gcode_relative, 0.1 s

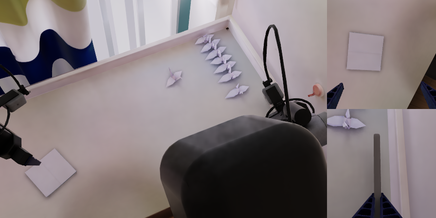R 337 -407 81, 59 -27 -76, 0 -94 34, 9. L 449 259 200, -6 -36 -93, -85 -47 24, 102. Camera -15 104 1098, 43 -19 -88, -40 -91 0

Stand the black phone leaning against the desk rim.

T1 G91 G1 X0.2 Y-3.7 Z-3.9 A0.0 B0.0 C0.0 S0.0
T2 G91 G1 X0.0 Y0.0 Z0.0 A0.0 B0.0 C0.0 S103.4
